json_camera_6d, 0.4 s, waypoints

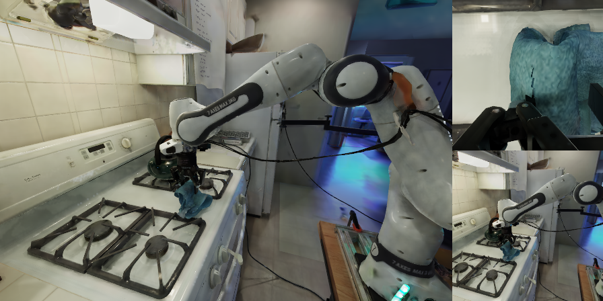R -143 156 709, 1 95 32, 96 8 -26, 51. Camera 451, 4 -94 -33
{"arm": {"position": [-0.143, 0.156, 0.709], "rotation": [0.274, -0.313, 0.909, 0.962, 0.081, -0.262], "gripper": 0.051}}

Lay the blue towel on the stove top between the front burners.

{"arm": {"position": [-0.162, 0.174, 0.719], "rotation": [0.273, -0.317, 0.908, 0.962, 0.065, -0.267], "gripper": 0.012}}
